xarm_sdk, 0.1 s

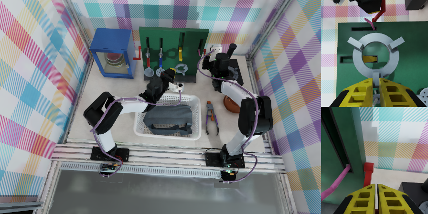R 519 -201 232, 95 15 -27, 15 -99 0, 2. L 399 -12 234, 87 -49 -1, -1 1 -100, 8. Camera -182 30 944, 46 2 -89, 5 -100 0
right.set_servo_cartesian([518.6, -201.0, 231.9, 179.5, -74.4, 9.3])
right.set_gripper_position(22)
left.set_servo_cartesian([399.3, -12.3, 234.4, -90.7, 0.5, -119.7])
left.set_gripper_position(71)

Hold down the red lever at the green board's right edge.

right.set_servo_cartesian([522.9, -201.5, 208.4, 178.9, -72.4, 9.8])
right.set_gripper_position(24)
left.set_servo_cartesian([398.9, -12.3, 234.6, -90.5, 0.4, -119.6])
left.set_gripper_position(0)
